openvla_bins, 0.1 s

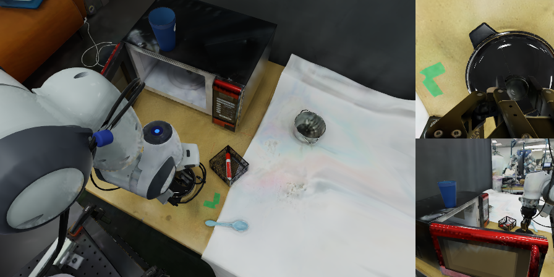R -107 136 916, 2 44 90, -77 -57 30, 31. Camera 966, 0 -46 -89

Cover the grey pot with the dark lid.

128 128 128 128 128 128 0
